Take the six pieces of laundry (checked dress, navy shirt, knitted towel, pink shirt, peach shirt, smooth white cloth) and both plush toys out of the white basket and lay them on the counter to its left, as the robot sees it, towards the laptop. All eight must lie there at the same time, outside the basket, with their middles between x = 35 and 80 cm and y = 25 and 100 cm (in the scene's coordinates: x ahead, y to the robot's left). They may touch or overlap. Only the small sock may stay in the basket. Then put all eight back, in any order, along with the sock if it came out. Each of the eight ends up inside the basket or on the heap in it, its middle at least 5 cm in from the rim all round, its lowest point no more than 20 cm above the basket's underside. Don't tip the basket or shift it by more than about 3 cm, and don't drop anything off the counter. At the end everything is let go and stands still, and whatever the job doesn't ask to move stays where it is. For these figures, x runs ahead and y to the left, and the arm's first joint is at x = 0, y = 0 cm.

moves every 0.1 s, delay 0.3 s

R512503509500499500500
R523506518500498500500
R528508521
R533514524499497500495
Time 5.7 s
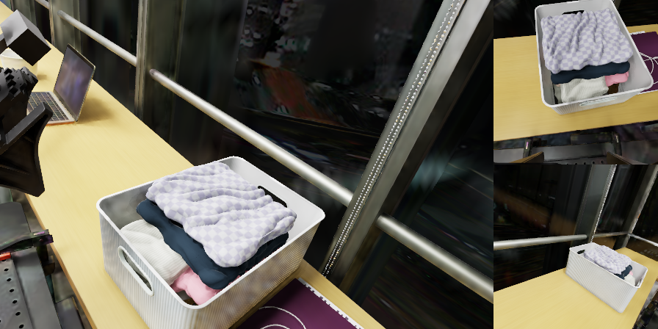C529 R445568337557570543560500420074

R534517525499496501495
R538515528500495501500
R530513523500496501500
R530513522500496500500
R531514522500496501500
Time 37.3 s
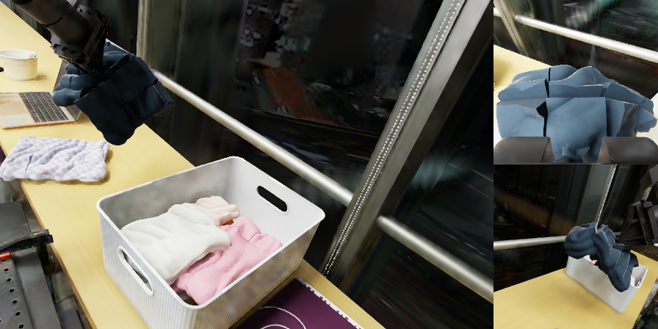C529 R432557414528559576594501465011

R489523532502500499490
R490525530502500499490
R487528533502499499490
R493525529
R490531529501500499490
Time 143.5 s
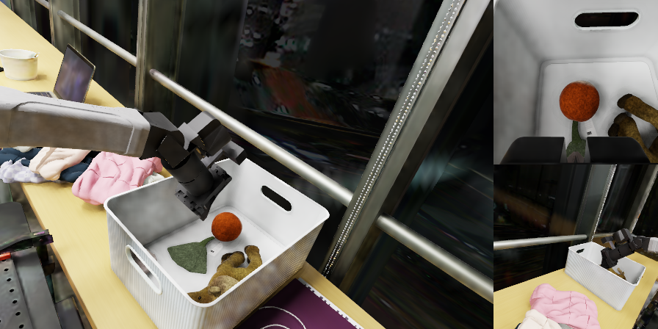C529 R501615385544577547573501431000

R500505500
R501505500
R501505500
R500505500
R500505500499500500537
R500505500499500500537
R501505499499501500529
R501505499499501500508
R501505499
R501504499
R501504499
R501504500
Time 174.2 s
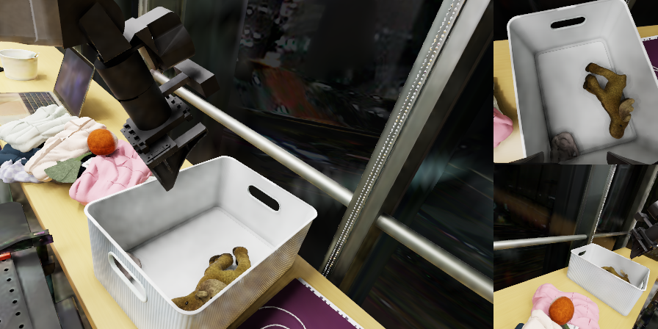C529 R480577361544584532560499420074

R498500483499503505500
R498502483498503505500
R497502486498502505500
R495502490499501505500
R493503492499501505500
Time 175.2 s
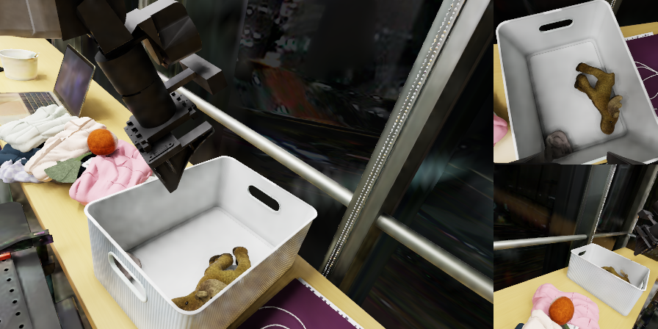C529 R482574357545584530557499418074

R495502497
R497500500
R499499502
R500499502
R501499502
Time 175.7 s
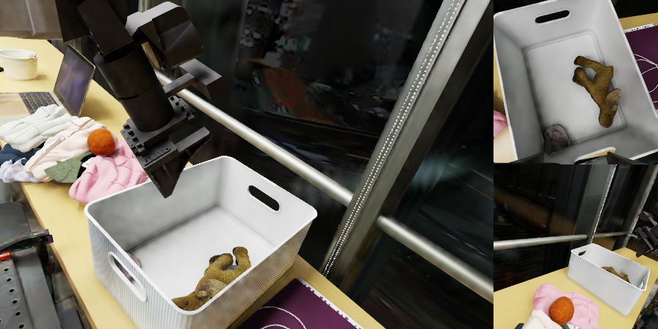C529 R481575354542586528556500417074

R501499502
R501499502
R501499501
R501499501
R501499501
R501499501
R507512497494501498500
R513525492488501497500
R513525493489501497500
R517534489485502497492
R520539487483502497492
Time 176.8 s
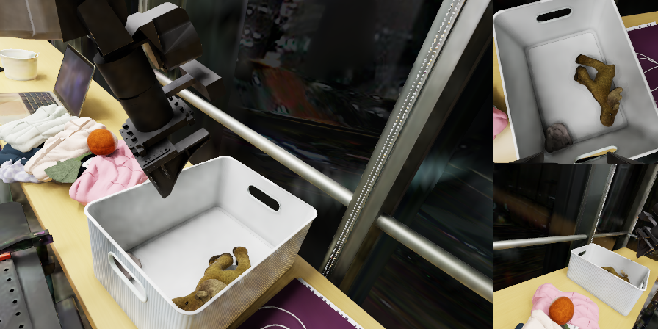C529 R481576354542587527556499417074

R522542485481501497500
R523547485480501499496
R523545484481500500495
R524540484482500499500
R517524486486500498500
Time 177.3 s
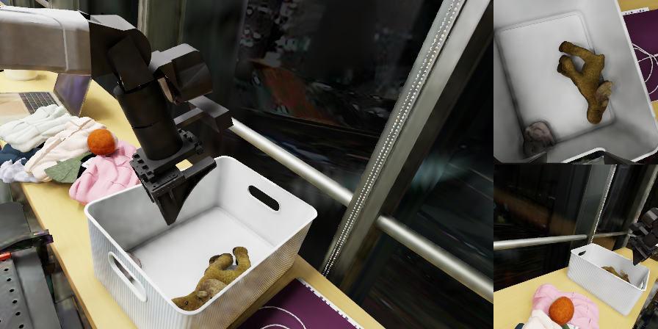C529 R485590349539591510555485418062

R514523485488500499500
R513527482488500501500
R514535480488500502500
R511533480489501503500
R510535478489501503500
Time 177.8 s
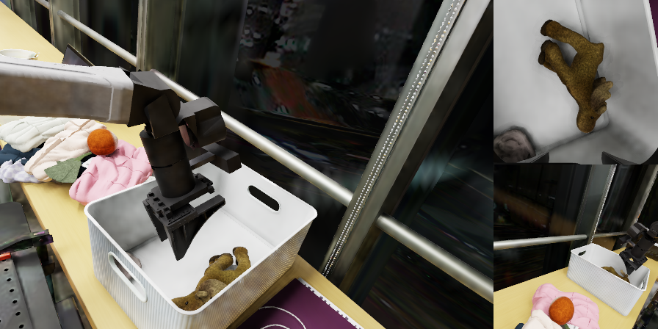C529 R491604347538593498557475421062

R512534480490501502500
R513535481491500502500
R514536483492500501500
R514535483493500500500
R516530486494500499500
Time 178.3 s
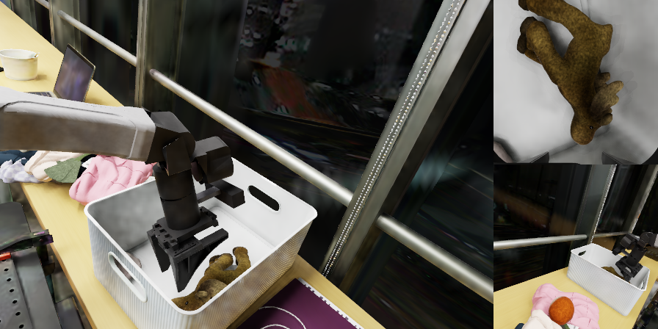C529 R493619342531594489558472424062

R519525489496500497500
R518516493497500496500
R514509495498499496500
R510509496498499496460
R509508496498499497460
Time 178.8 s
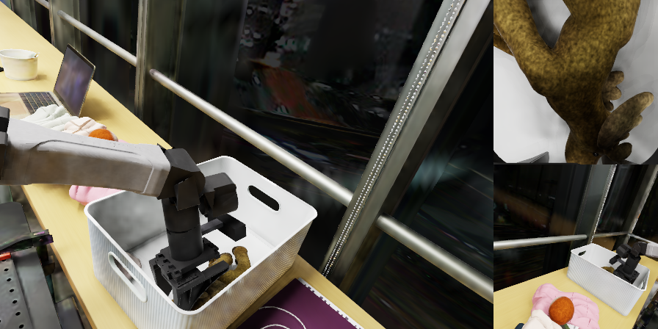C529 R495629338527595483559470425062

R506501501500499497460
R502494506501499497465
R500484509502499496466
R498475512503499495466
R497461515505499494490
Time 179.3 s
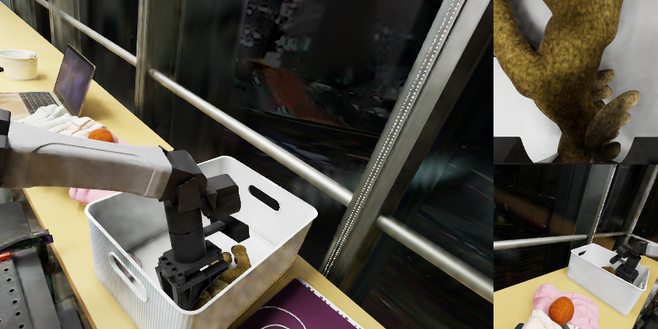C529 R496629336528594481558468425034

R494448519507499492490
R493436524509499491490
R493427525511500490490
R495432522511501490490
R494440516509502492490
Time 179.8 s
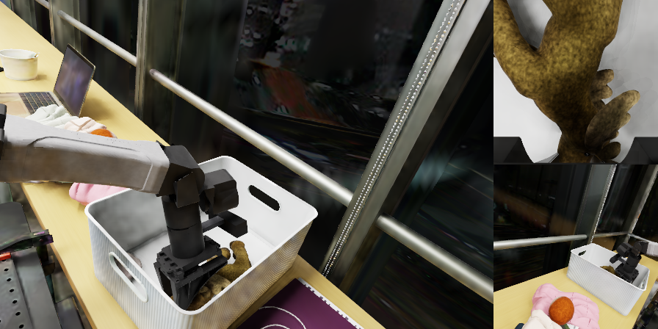C529 R495625339530594484559469426034

R494454510506502494490
R495464506505502496490
R495469505504502497490
R496469505504502496490
R497469505504502496490
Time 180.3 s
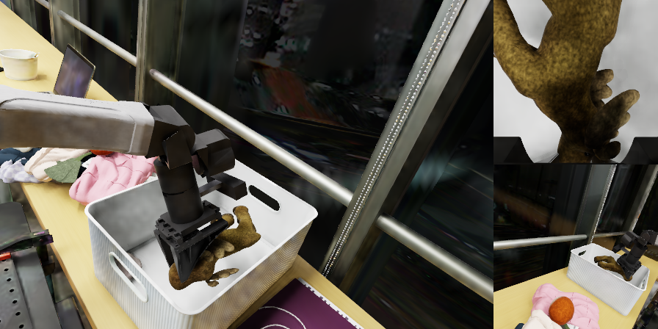C529 R494613344535593491558470424034

R498470505504502495490
R499471505504501495490
R500475505504501495490
R500485503502501497490
hold
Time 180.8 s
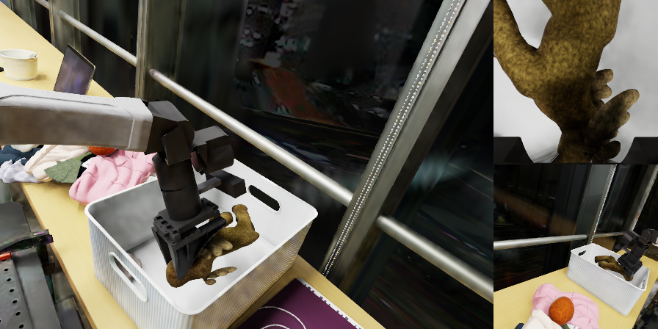C529 R493609345536593492557471423034

R500509498
R499512497498500503490
R499511498498500502490
R500511498
R500511498
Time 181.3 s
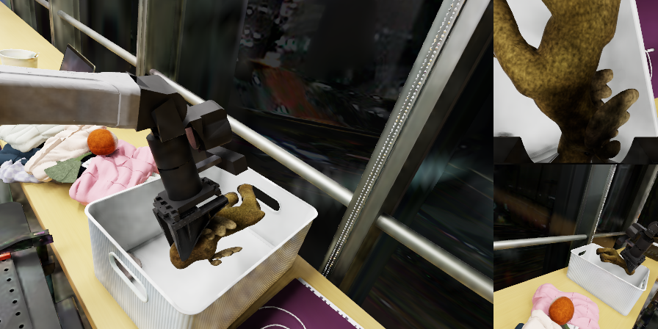C529 R493603346540592494555471422034

R500511498
R500510499
R500510499
R500510499
R500508499
R501504499
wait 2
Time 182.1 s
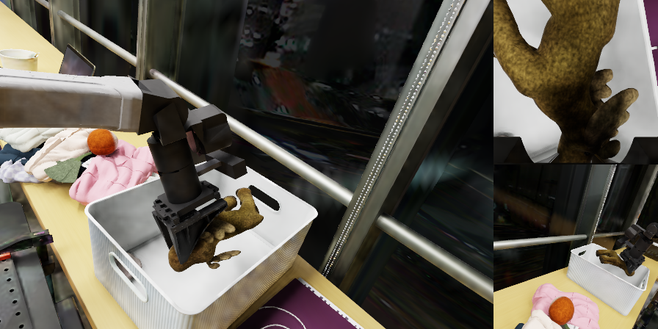C529 R493605346539592493555471422034

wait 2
R498485502503500497490
R495470504506500494490
R486449512512498490490
R482419523519497485490
R491415528520497483490
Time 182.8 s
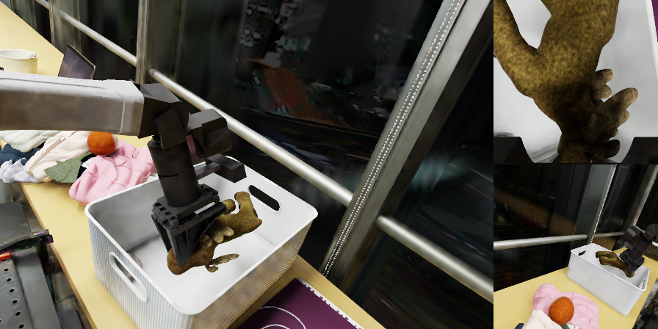C529 R492608344536593492556471422034

R502428528519498483490
R495449527516497488490
R483464528514495494490
R472465530514493497490
R476460528514494496490
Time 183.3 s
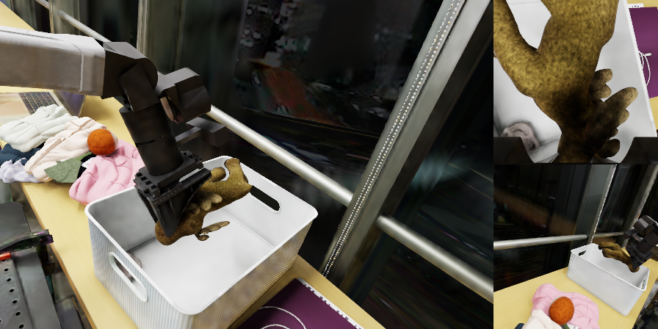C529 R486592350546589504557474422034

R475456533515493495490
R473458534515493495490
R468464535514492497490
R473469529512493497490
R473471531512492498490
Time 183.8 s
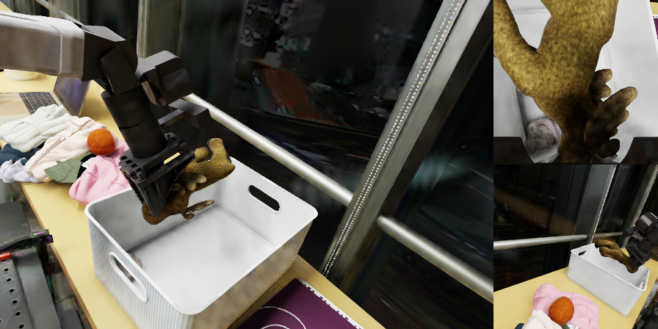C529 R477589358543589513563480425034

R472471531512492499490
R467470534512491499490
R474469527512493498490
R470468529511493499490
R469468531512492500490
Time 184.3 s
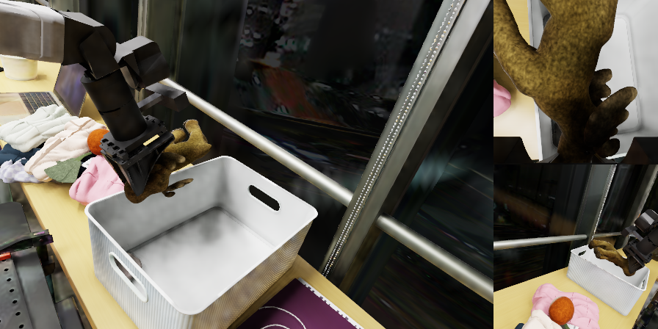C529 R466589368538590521572485432034

R466468534512491500490
R473468528511493500490
R471469529511493500490
R469469530510493500490
R465469533510492501490
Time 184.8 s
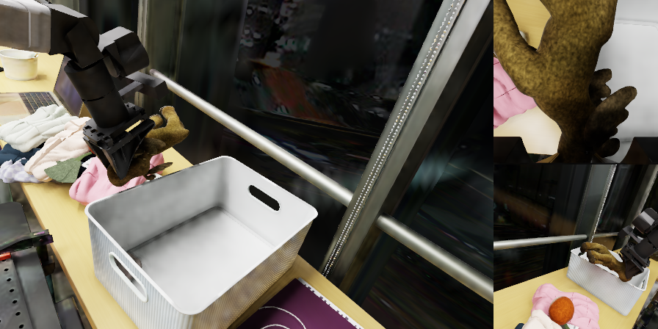C529 R454590379532591527580490440034

R472470528510493501490
R469475527508492502490
R467483525506492503490
R464486528505491504490
R470489522504493504490
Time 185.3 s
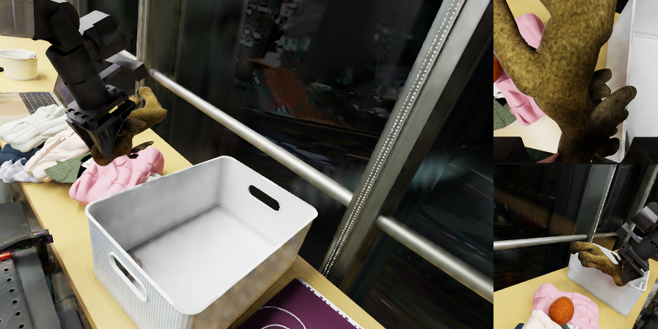C529 R443587389528589535586494449034

R466494523503493504490
R464497522502492504490
R462498525502492504490
R468495521502493504490
R467495520502493504490
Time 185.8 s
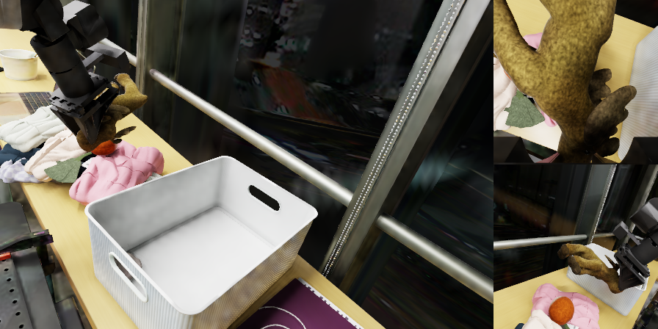C529 R432587398522589540591496458034

R466496519502493503490
R462498522502492503490
R470497517502494503490
R467498520502493503490
R466498521502492503490
